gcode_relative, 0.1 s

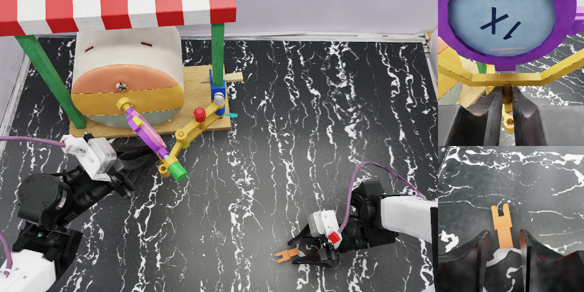R 163 -150 18, -15 93 -34, 99 16 -1, 36. L 289 139 222, 64 -76 8, -77 -64 -1, 11. Camera -7 10 853, 44 1 -90, 3 -100 0

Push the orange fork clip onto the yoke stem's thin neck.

T1 G91 G1 X0.4 Y0.7 Z1.3 A0.5 B0.2 C-0.2 S35.9
T2 G91 G1 X0.0 Y0.0 Z0.0 A0.0 B0.0 C0.0 S0.0
